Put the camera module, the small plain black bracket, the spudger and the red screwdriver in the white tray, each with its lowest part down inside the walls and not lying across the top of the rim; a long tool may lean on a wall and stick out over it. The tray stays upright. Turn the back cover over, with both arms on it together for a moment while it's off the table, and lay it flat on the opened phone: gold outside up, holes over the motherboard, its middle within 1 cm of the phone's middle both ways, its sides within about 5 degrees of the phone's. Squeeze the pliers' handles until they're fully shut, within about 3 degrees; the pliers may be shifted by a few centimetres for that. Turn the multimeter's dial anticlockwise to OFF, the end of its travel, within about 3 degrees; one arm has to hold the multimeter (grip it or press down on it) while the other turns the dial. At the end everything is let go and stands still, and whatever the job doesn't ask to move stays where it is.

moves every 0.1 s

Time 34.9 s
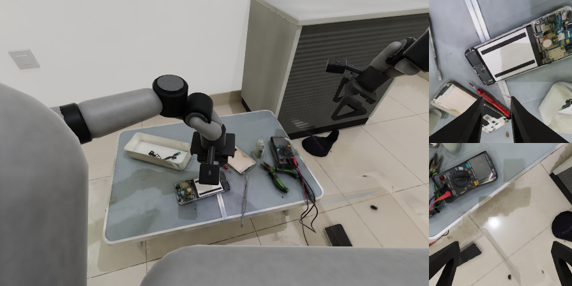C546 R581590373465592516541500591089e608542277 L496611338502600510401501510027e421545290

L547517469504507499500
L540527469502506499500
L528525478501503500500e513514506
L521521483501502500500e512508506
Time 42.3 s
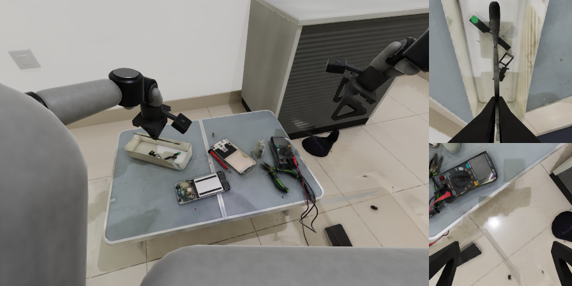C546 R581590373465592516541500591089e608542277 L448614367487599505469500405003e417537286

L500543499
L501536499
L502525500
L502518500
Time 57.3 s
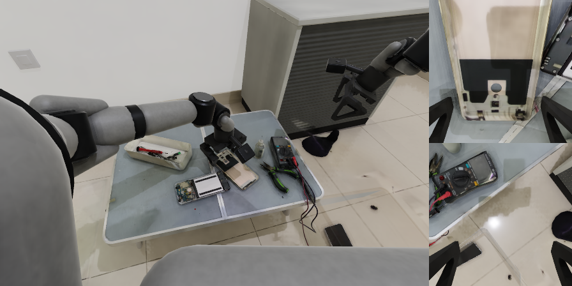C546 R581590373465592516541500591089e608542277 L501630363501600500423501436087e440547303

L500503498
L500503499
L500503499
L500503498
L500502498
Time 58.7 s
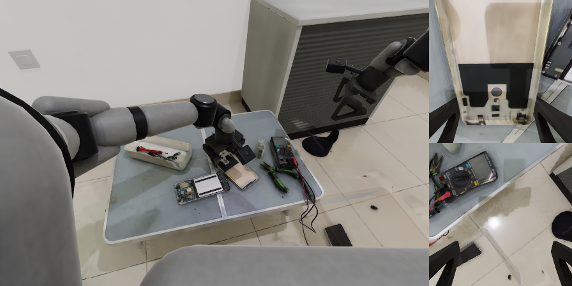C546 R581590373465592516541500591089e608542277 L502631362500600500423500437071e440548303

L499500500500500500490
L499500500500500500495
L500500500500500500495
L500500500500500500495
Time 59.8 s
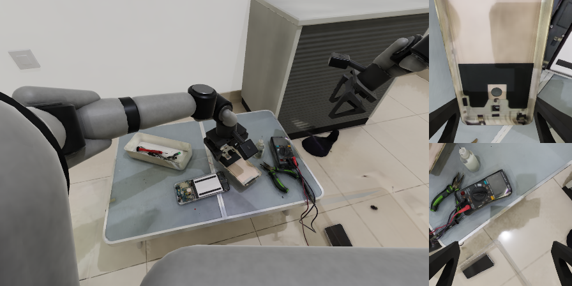C546 R575587369450586510540512591089e609543276 L504620360504600503419505442071e436543301

R477484480490502523500 L509446496512515486500
R475484480489502525500e504499494 L511451496513517484500
R475484479489501525500e504499493 L511456494514518483500
R477483480489501524500 L512457493514519483500
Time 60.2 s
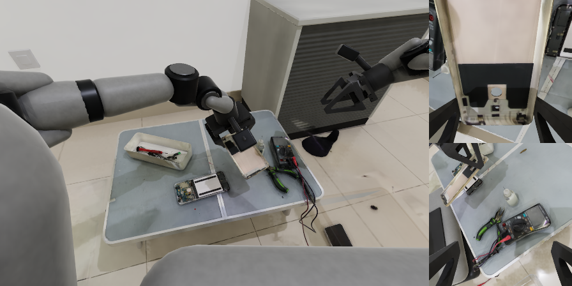C546 R565579362423564501533538587089e610544274 L510602357530594515412534467071e426534295

R476484479489502525500 L512455493514519483500
R475484479489502525500 L512455494514519483500
R475484479489501525500 L513456493515519483500
R476485480489501524500 L514456492515519483500
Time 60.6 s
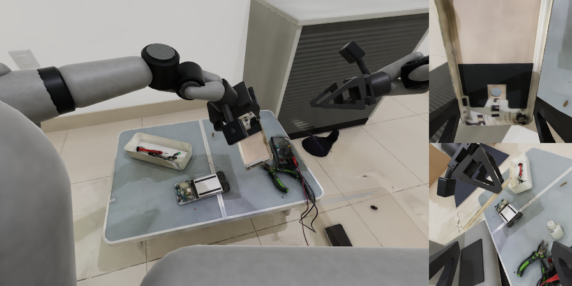C546 R554571354405532495516559579089e611549271 L516583354558579521419559500071e421531291

R476484481490502524500e503513488 L514458491514519483500
R475484480489502525500e502516487 L514459490513519484500
R476485480489502524500 L514459490513519484500
R477484481490502524500 L515457489514520483500e500515504
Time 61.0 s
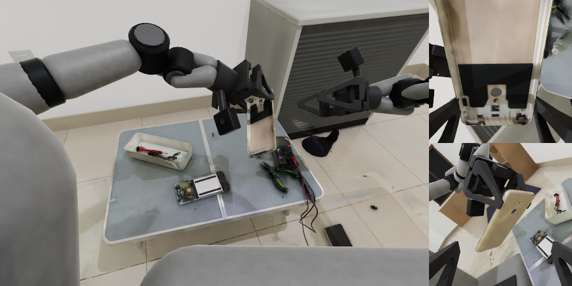C546 R545563346400497495494571570089e611556266 L521566351579559516440573533071e419532290

R478487482490501522500 L515462490512518484500e502518506
R481488485491501520500 L515469489510516486500
R484490488494501516500 L513476490508513489500
R488491491495501513500 L509478493507510491500
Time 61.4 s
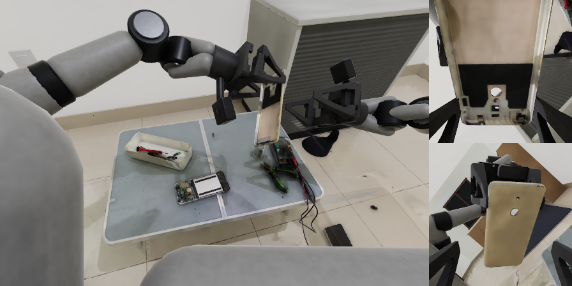C546 R537559341404472498476575562089e610564261 L525555348591542506461575553071e420537292

R493493495497501509500 L506484495504508494500
R495494496498501506500 L505489496503506496500
R497495498499501504500 L504492498502503497500
R498496499500500503500 L501494500501501498500
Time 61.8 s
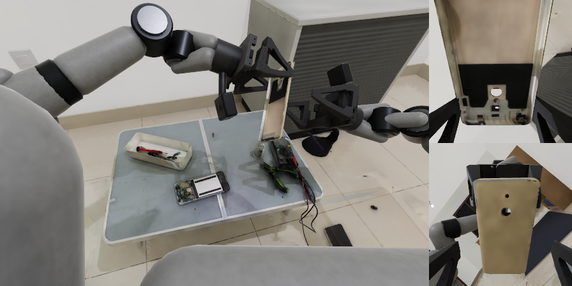C546 R535557339407464499471575560089e609567260 L527551346593537501469575559071e422539293

R499498500 L501497500e502509502
L501497500e502509502
hold
hold
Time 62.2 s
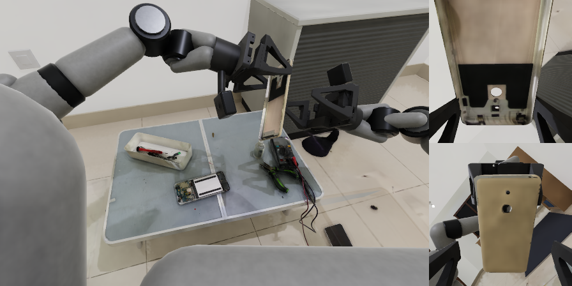C546 R535557339407464499471574560089e609568260 L527550347593536501470575559071e422541294

hold
hold
R493499499
R487498499499500500500
R481495499
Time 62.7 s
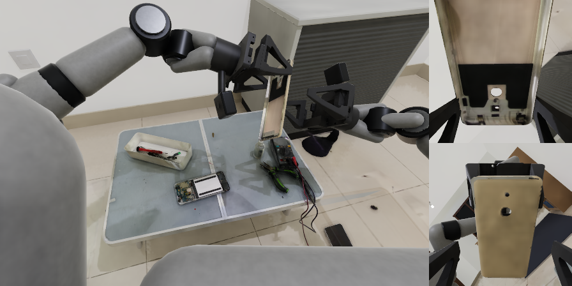C546 R532557339407464500471575560089e608569260 L527550347593536501470575559071e422541294

R477493499498499500500
R479490499
R484491499
R489494500
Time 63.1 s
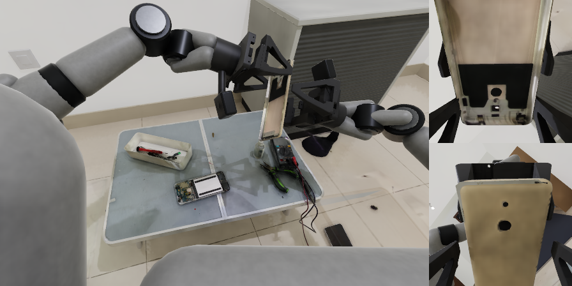C546 R526555339407464500471575559089e607570262 L527550347593536501470575559071e422541294

R492496500
R495497500
R496498500
R498499500
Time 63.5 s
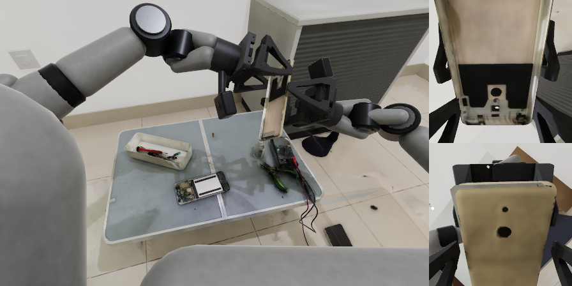C546 R523554339407464500471575559089e606570263 L527550347593536501470575559071e422541294

R498499500
hold
hold
hold
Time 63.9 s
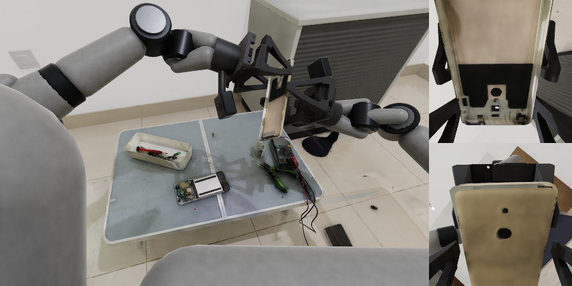C546 R523554339407464500470575559089e606570263 L527550347593536501470575559071e422541294

R500499500500500500495
R500499500500500500495
R500500500500500500490
R500500500500500500490
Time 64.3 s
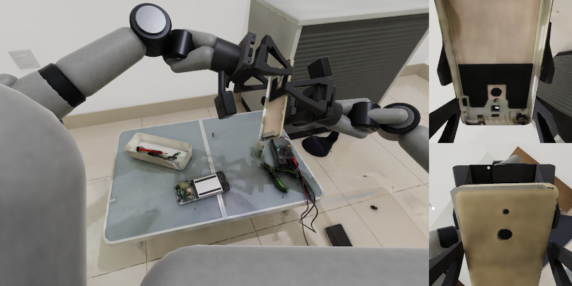C546 R523553339407464500470575559077e606570263 L527550347593536501470575559071e422541294

R500500500500500500490
R500500500500500500490
R500500500500500500490
R500500500500500500490
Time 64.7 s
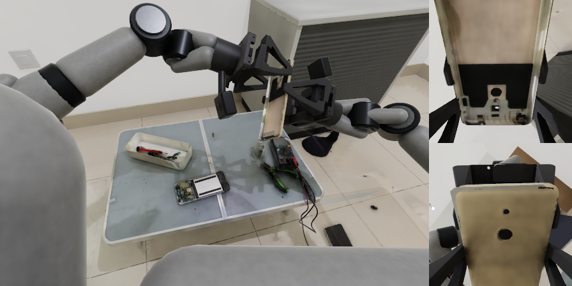C546 R523553339407464500470575559070e606570263 L527550347593536501470575559071e422541294

R500500500500500500495
R500500500500500500495
R500500500500500500495
R500500500500500500505
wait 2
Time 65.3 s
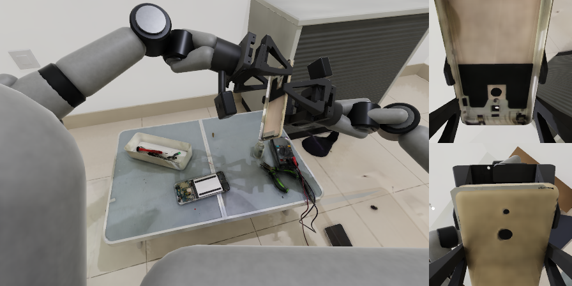C546 R523553339407464500470575559070e606570263 L527550347593536501470575559071e422541294

L500500500500500500520
L500500499500500500520
L487495499500500500514
L475491499
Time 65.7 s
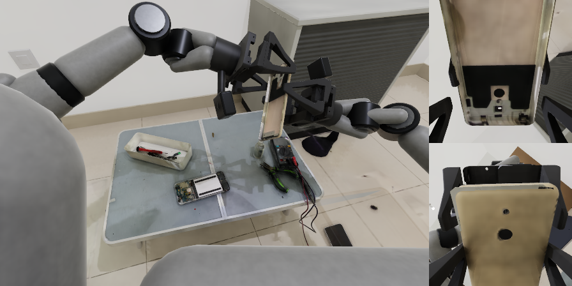C546 R523553339407463500470575559070e606570263 L525549346593536500471575559089e421540292

L456491501497495502500
L447494500493492504500e474482471
R496505499504498496500 L445507501488485508500e473474464
R493510499507496492500 L450519502485480511500
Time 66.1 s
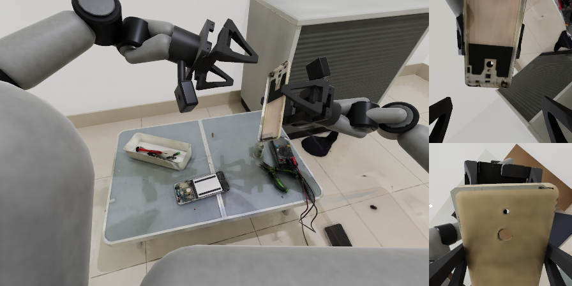C546 R522555339406467497472574561070e606570264 L507548346590543508458579546089e412532282

R488517498512492486500 L453526500483478513500
R486522498514490481500 L453521502484477513500
R484522498516489479500 L454518502485477513500
R483521499517489479500 L454520501485478512500
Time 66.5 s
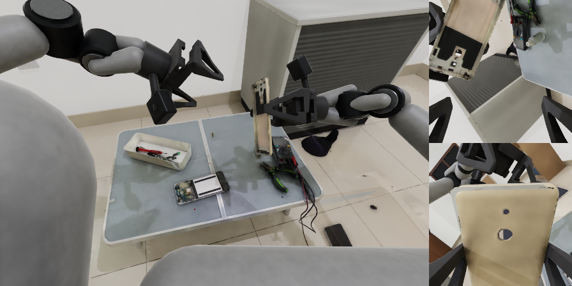C546 R516565338402495480482568572070e604565272 L489558346576561521436576511089e407519269

R483523499517489478500 L454520501485478512500
R483524498517488478500 L454519501484478512500
R484523499517488478500 L454519501484478512500
R484523500517489478500 L454518501484478512500
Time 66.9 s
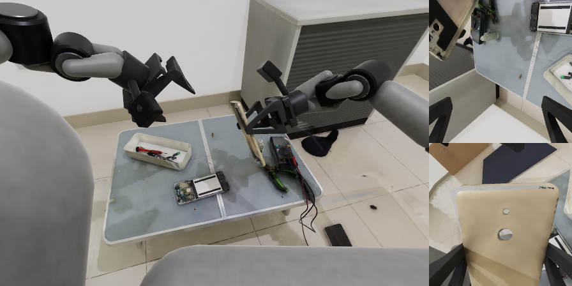C546 R509576337411532468489554584070e601558281 L473566345557578524426562475089e407511261

R484523500517489478500 L452520501484477512500
R484523500517489478500 L453519501484477512500
R484523500517489478500 L454520500484478511500
R484522502517489478500 L454519499484478511500
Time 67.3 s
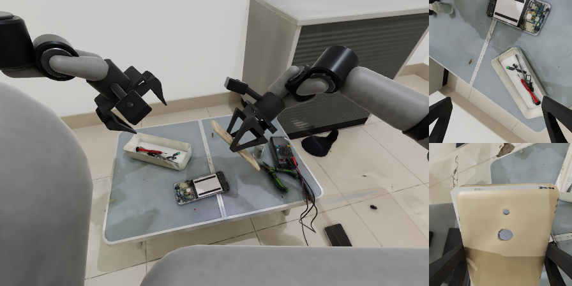C546 R502587336432565467490537592070e595551290 L455575345536591519430540441089e407509257

R484523502517489478500 L454520499484478512500
R483522502517489479500 L455520499484478512500
R483521502518489478500 L460518499486480510500
R483521503518489478500 L466516498487482508500
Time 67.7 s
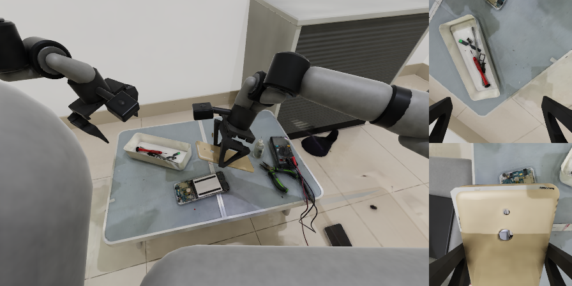C546 R496598335462589475483520596070e584544298 L438581345516598508447515417089e407509258

R482520504519488478500 L474513498490486506500
R482521504518489479500 L479512499492489505500
R483523504516490481500 L485509499494492503500
R484525504515491483500 L489507499495494503500
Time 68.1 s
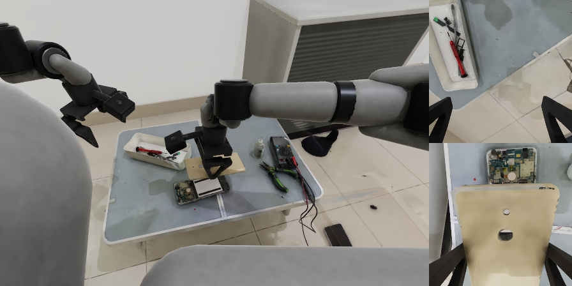C546 R490610335492599491472506596070e569538305 L430585345509600499458503409089e407511260

R489526504510495489500 L492504499497496502500
R492526502506497495500 L494503500498497501500
R496520503503500499500 L495502500
R502518501 L496501500
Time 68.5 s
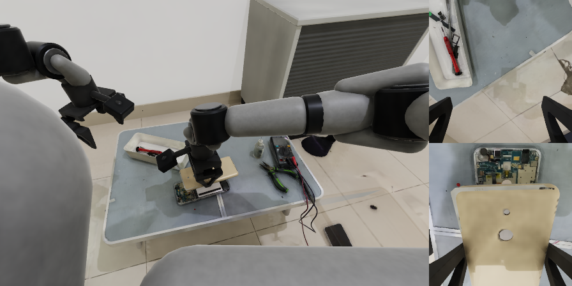C546 R487618335500600499468501595070e561540307 L429586345508600497460501408089e407512260

R501510502 L498501500
R501506503 L498501500
R501504502 L497501500
R500502502 L497501500
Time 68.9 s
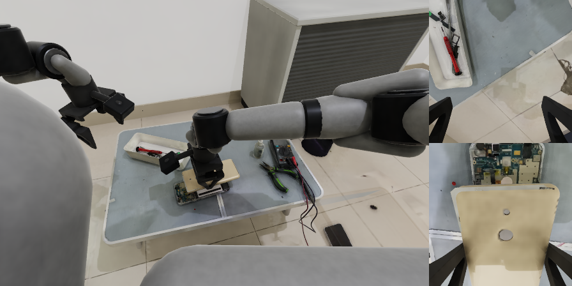C546 R488620335500600498469501595070e561541307 L429586345508600497460501408089e407512260

R500501502 L498501499
R500501502
R500501502
R500501502
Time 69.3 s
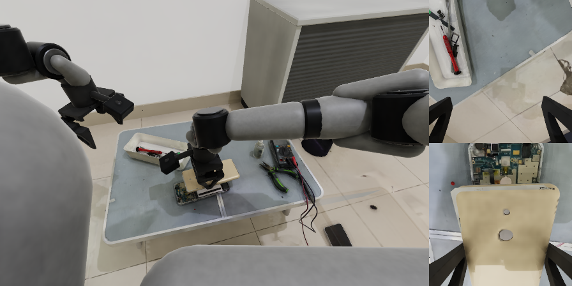C546 R488621336500600499469501595070e560542307 L429586345508600497461500408089e407512260

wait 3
R498501499
R495503498
R491505496
R489506496
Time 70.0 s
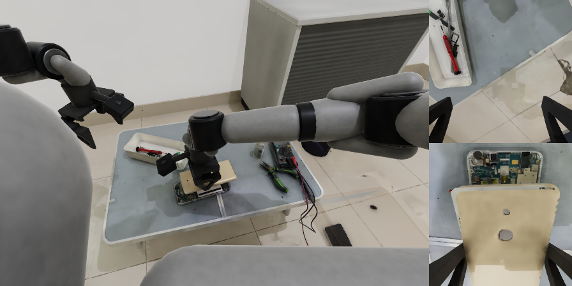C546 R486622335500600499469501595070e558543307 L429586345508600497461500408089e407512260

R488508495500499500500
R488509495
R492511496
R496511498
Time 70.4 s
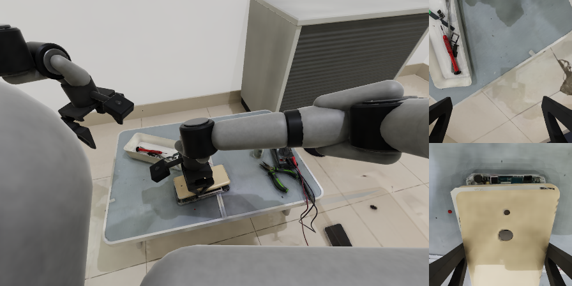C546 R482626334500600499468501595070e555546307 L429586345508600497461500408089e407512260

R499510499
R500508499
R499505499
R500504500
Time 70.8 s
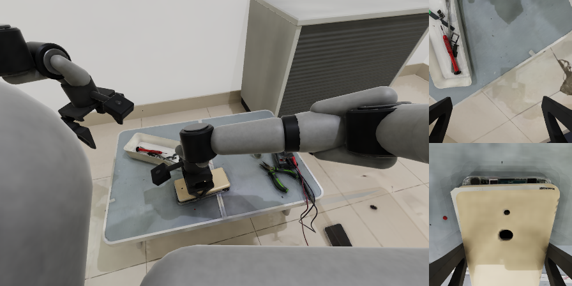C546 R482629334500600499468501595070e554548307 L429586345508600497461500408089e407512260

R500502500
R500501500
hold
hold
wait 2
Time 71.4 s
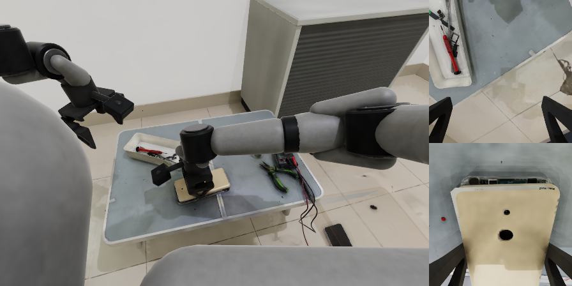C546 R482629334500600499468501595070e554548307 L429586345508600497461500408089e407512260

R500500500500500500521 L500500500500500500460
R500500500499500500521 L500500499500500500460
R500500500499500500514 L500500499500500500461
L500500500500500500481
